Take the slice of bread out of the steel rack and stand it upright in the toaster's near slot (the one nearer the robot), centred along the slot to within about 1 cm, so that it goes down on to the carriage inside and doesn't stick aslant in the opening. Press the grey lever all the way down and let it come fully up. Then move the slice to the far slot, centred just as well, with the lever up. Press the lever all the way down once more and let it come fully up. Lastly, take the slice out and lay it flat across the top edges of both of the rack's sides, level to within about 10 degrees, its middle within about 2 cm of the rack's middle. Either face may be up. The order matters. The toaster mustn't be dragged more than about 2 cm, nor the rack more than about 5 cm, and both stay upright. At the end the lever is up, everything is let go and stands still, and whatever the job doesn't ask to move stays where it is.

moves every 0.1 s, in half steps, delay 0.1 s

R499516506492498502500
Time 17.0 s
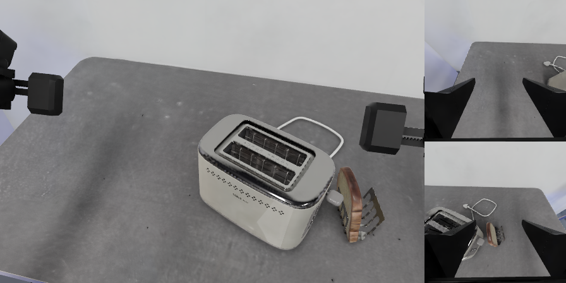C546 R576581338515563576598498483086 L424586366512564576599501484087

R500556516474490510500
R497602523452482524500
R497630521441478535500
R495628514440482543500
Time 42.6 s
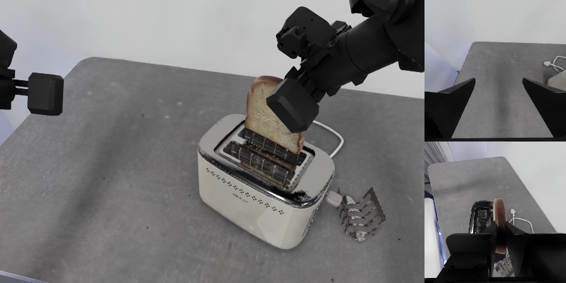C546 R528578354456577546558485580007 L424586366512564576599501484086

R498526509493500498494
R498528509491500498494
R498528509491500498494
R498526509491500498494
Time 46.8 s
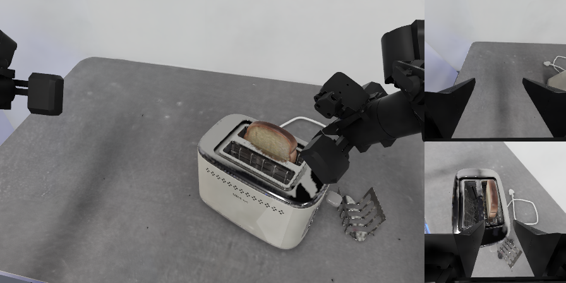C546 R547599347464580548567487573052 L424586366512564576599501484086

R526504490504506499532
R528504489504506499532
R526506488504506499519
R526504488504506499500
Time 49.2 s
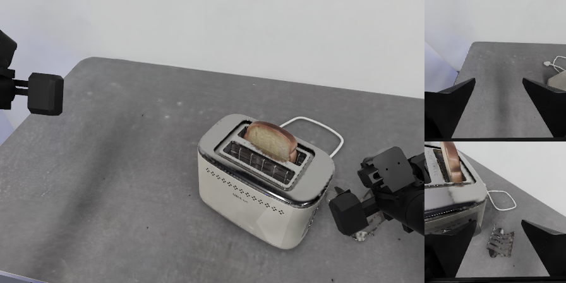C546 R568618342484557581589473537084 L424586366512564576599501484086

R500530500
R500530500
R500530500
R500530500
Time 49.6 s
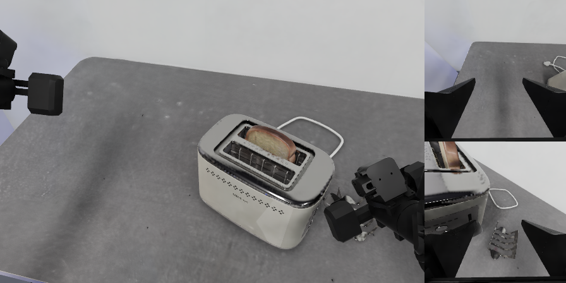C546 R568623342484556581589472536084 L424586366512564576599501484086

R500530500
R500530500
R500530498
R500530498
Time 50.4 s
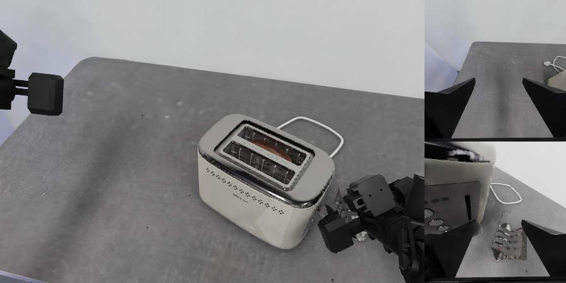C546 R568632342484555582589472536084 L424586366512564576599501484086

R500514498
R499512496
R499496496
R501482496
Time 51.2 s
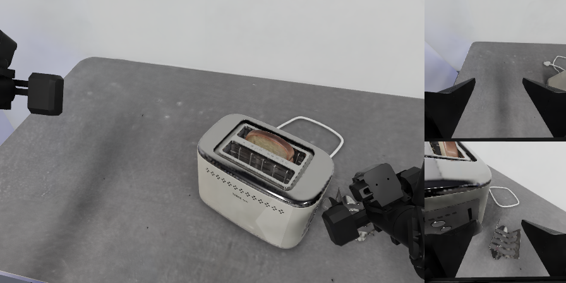C546 R568624342484557581589473537084 L424586366512564576599501484086

R500428490478490495468
R494432483469484493468
R473436490466478494482
R456442498468476497500
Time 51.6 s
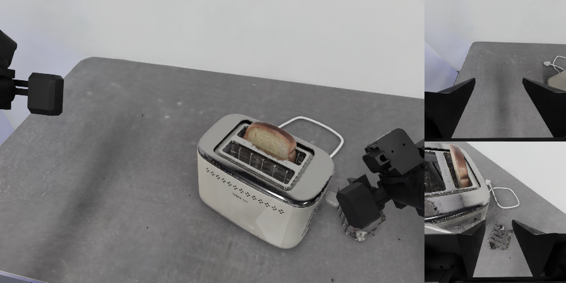C546 R567610340479569569584477548050 L424586366512564576599501484086

R434438518473472498500
R426434532475472500500
R434440534484478500500
R451450528489486498500
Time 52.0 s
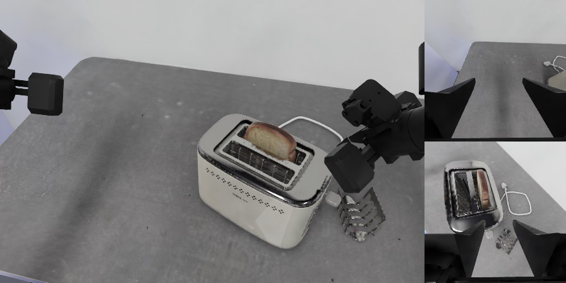C546 R554597344469580551573487567051 L424586366512564576599501484086

R477474516496494499500
R491490504
hold
hold
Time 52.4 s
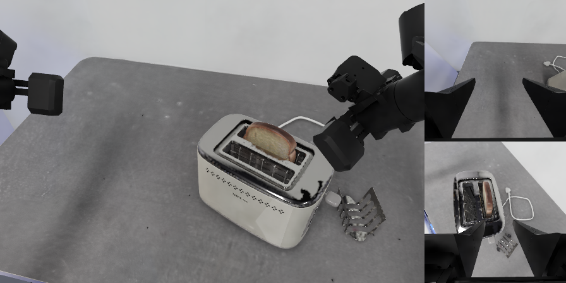C546 R550592347467582547570489570051 L424586366512564576599501484086

hold
R495508505498498500500
R486514512498494500500
R483514516496492499500
R483510516498492500500
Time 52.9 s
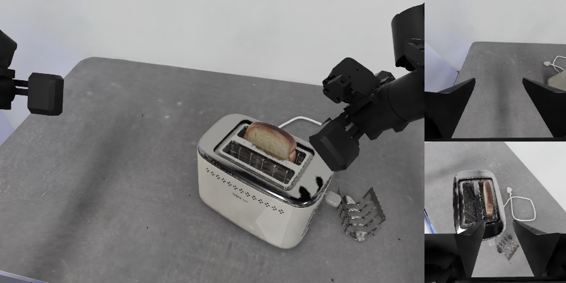C546 R548594349466583544569490572051 L424586366512564576599501484086

R485512516498494500500
R485514516498494500500
R483514516498494500500
R483514516498494500500
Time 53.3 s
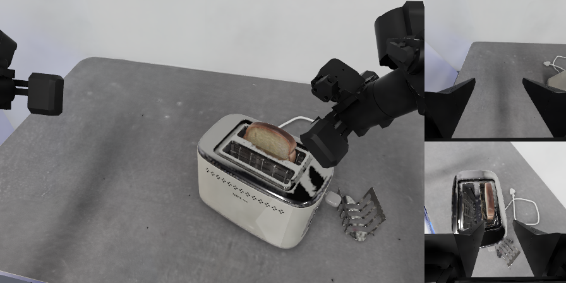C546 R545597352464584541566492575051 L424586366512564576599501484086

R483512514498494500500
R485512514498494500500
R485512514498494500500
R483512514498494500500
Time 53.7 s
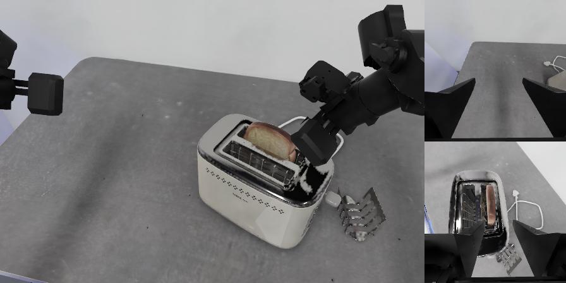C546 R542600354462584538563493578051 L424586366512564576599501484086

R480514513
R480512511500496498500
R480514509500496498500
R481514509498496500500
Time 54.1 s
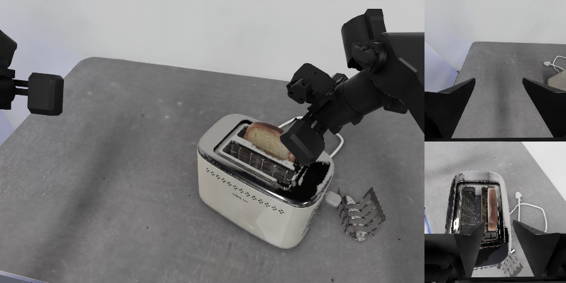C546 R538603357461585536560494580051 L424586366512564576599501484086

R479514507
R479514507500498498500
R479512505
R481514505500498498500
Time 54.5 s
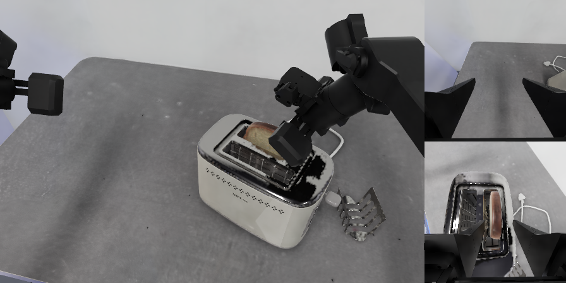C546 R534606358460585534558494581051 L424586366512564576599501484086

R483510496498498500460
R487504487500498500460
R493498489500498500464
R497496497500498500485
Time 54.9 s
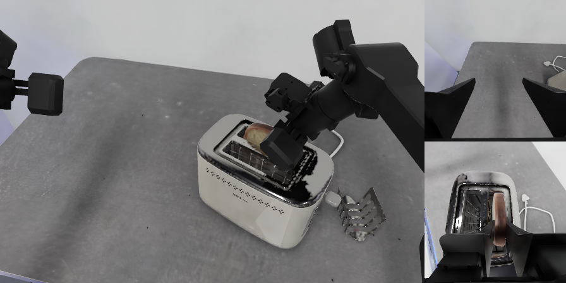C546 R530608357460585533557495582011 L424586366512564576599501484086

R502496501500500500494
R500498502500500500494
R502484500502500500494
R501470498
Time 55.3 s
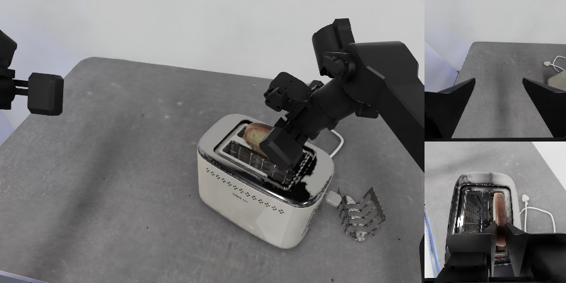C546 R530607357460586533557495582007 L424586366512564576599501484086

R501458498
R501452498
R501450498
R501448496
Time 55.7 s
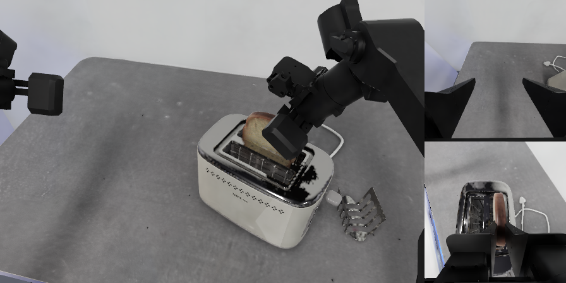C546 R531599356460585533557494582007 L424586366512564576599501484086

R502446493502502501494
R506446490506502501494
R503446485512500499494
R499444480518500498494
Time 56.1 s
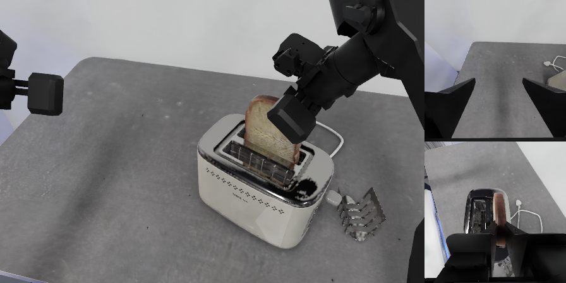C546 R531589355460584536557492582007 L424586366512564576599501484086

R499444480518500498494
R502444481518500500494
R502468489510500500494
R501488496
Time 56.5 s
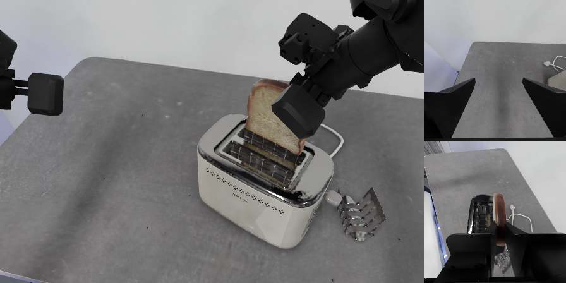C546 R531578352461580545557482580007 L424586366512564576599501484086

hold
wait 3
R502500501
R514498507508500498494
R530498515515500494494
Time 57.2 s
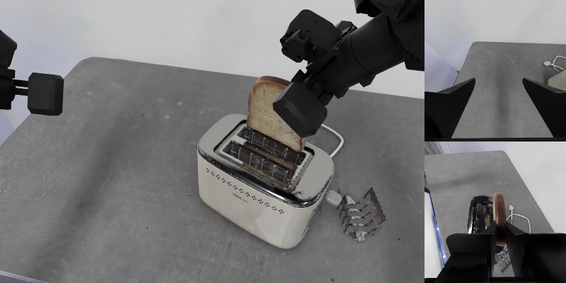C546 R532578352461579547557481580007 L424586366512564576599501484086

R546498522522502490494
R559498523528504487494
R571500520533504484494
R580502516534506479494
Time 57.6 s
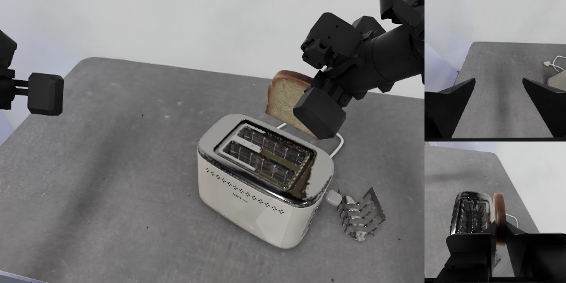C546 R542578356467573560556465575007 L424586366512564576599501484086

R585504510536508477494
R587506504535508475494
R585508496534508471494
R579510487530510472494
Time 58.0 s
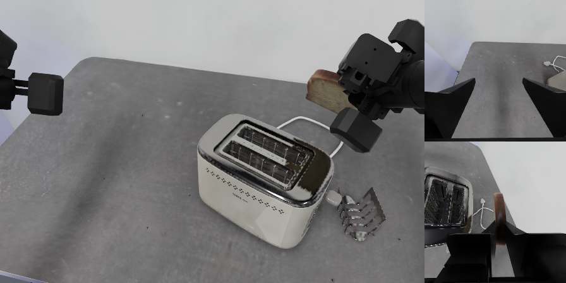C546 R559579358481560577552439561007 L424586366512564576599501484086

R574510482528510473494
R563510481525510475494
R553510479520510479494
R537510483513506485494
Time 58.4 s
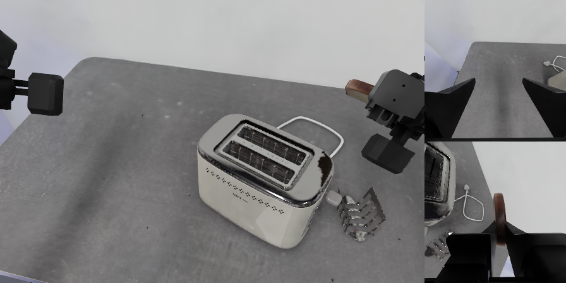C546 R573581354495547588542421544007 L424586366512564576599501484086

R522504489508504490494
R507502496
hold
hold
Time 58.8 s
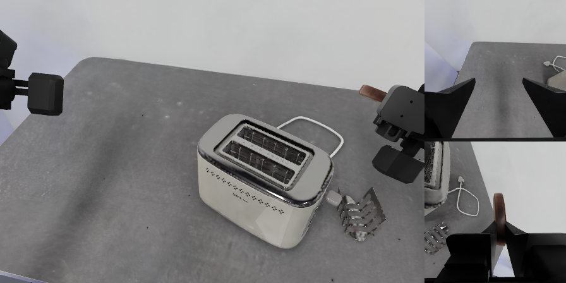C546 R577582353500543590538416540007 L424586366512564576599501484086

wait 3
R502504500
R505512503501500498494
R508526506503498495494
R510540508504498493494
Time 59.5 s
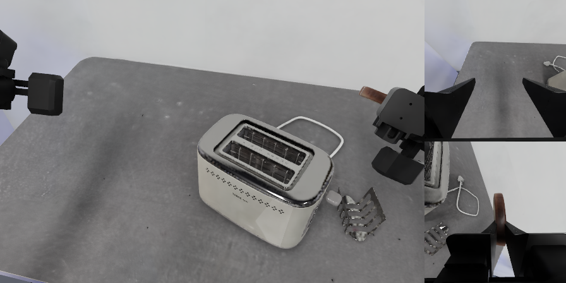C546 R577584353501542591537416539007 L424586366512564576599501484086

R510548508508498490494
R511558503507498488494
R514564499509496487494
R513568493511496485494
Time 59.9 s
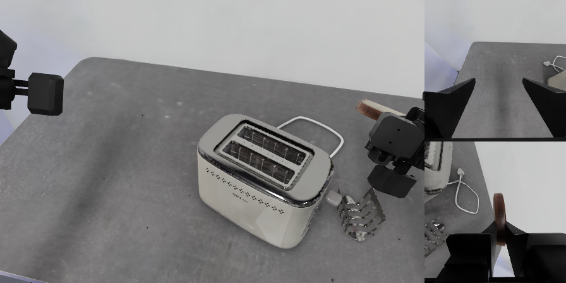C546 R580594354502538593531412535007 L424586366512564576599501484086

R509572486510496483494
R505572478510498483494
R503570470510498483494
R501566463510498483494
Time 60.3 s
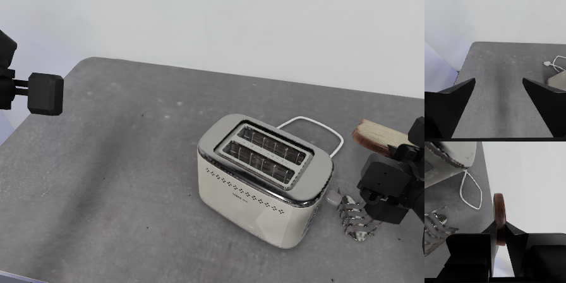C546 R582609350503531595520407530007 L424586366512564576599501484086

R498560457510496483494
R496554456511498485494
R494546456509498486494
R492536459507498486494
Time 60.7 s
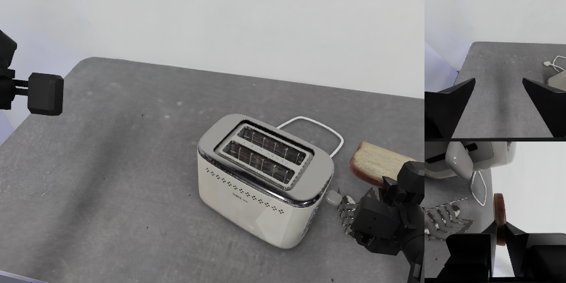C546 R581620342505523597509403523007 L424586366512564576599501484086

R492530465506498490494
R493520473504500493494
R496512483
R498504492
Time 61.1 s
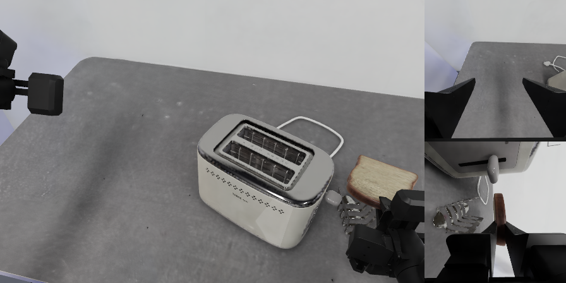C546 R580625335505519598503402519007 L424586366512564576599501484086

hold
hold
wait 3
R500508500
R500518498
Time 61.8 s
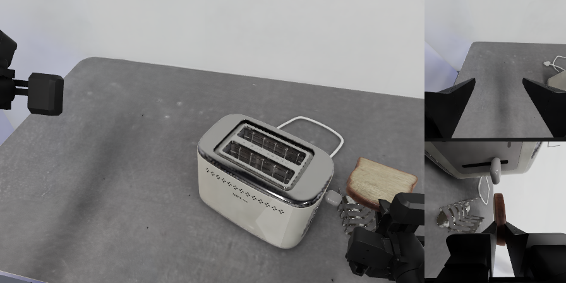C546 R580626335505519598502402519007 L424586366512564576599501484086

R498522499500498500494
R496522499
R492520500500496500494
R490518500
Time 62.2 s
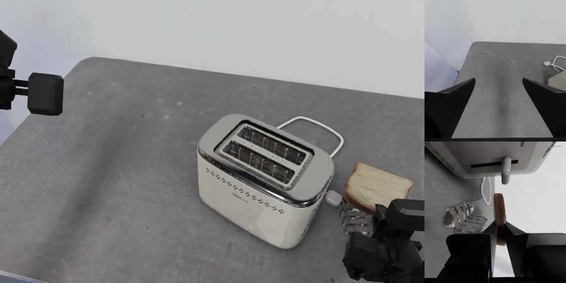C546 R579630334505519598502402519007 L424586366512564576599501484086

R488512503500496500494
R488510503500496500494
R492506502500496500520
R498502499500498500520
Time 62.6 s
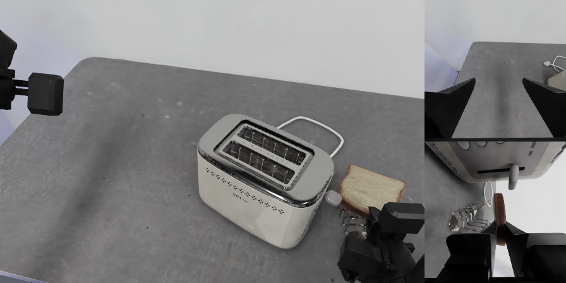C546 R577632335502519598502402519007 L424586366512564576599501484086

R500500500500500500540
R500500500500500498521
R500500500500500500534
R500498500500500500521
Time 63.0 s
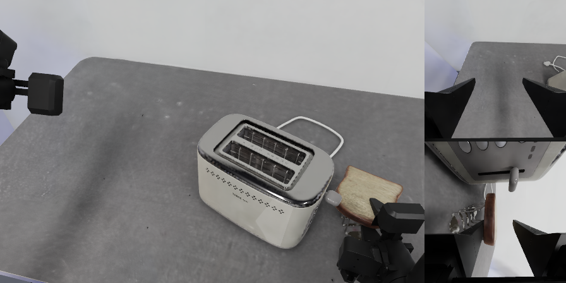C546 R577632335501519598501402519056 L424586366512564576599501484086

R500500500500500500511
hold
R499498488498502500500
R501500477496504501500
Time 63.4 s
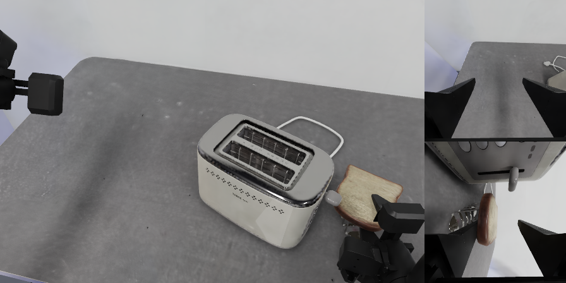C546 R577631334501519598501402519071 L424586366512564576599501484086

R499504471494504501500
R499500471494504501500
R499500471495504503500
R501502471493504504500
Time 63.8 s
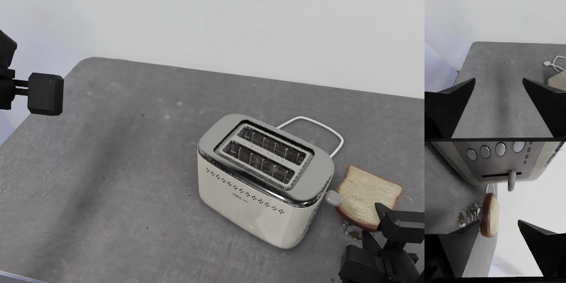C546 R577632329504522597503403522071 L424586366512564576599501484086

R499488471495504503500
R499476469494504501500
R500448473491504504500
R500424475487504505500
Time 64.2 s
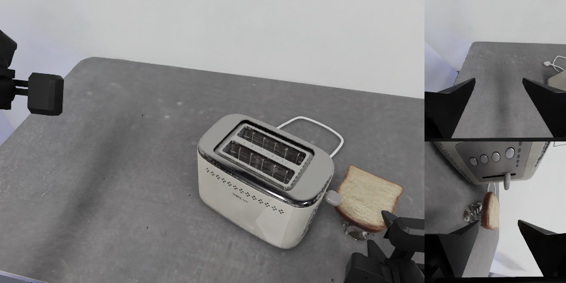C546 R577628323506527596505404526071 L424586366512564576599501484086

R500422484489502505500
R499442488491502504500
R501470494
R500492498
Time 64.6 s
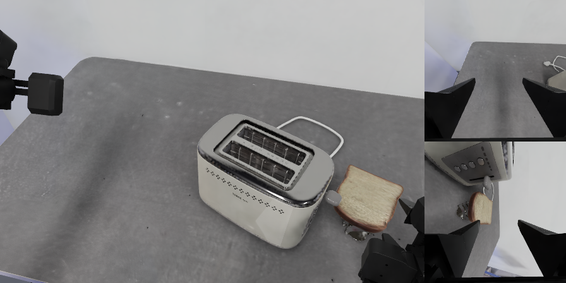C546 R577615320507534594509406533071 L424586366512564576599501484086

hold
hold
hold
hold
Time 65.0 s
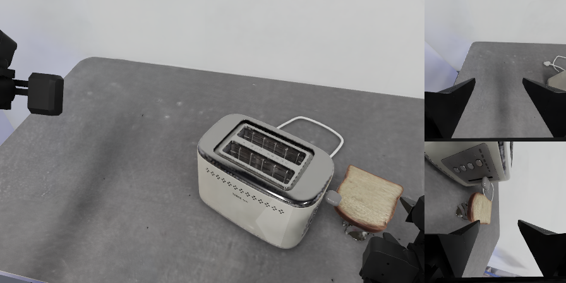C546 R577615320507534594509406533071 L424586366512564576599501484086

hold
hold
hold
hold
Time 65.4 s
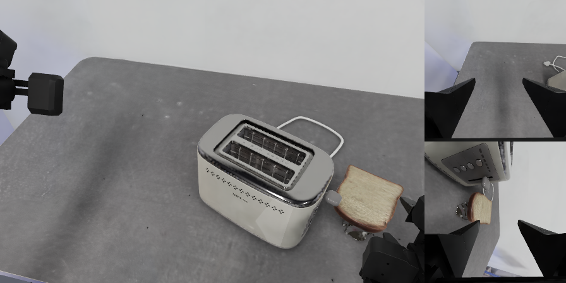C546 R577615320507534594509406533071 L424586366512564576599501484086

hold
hold
hold
hold
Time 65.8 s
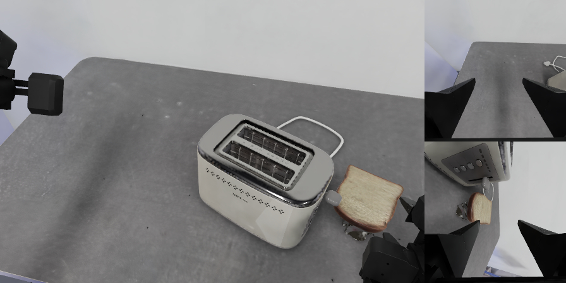C546 R577615320507534594509406533071 L424586366512564576599501484086

hold
hold
hold
hold
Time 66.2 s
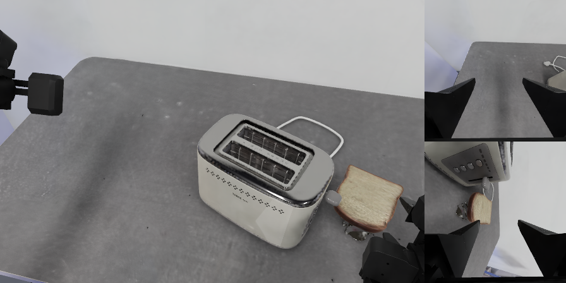C546 R577615320507534594509406533071 L424586366512564576599501484086

done
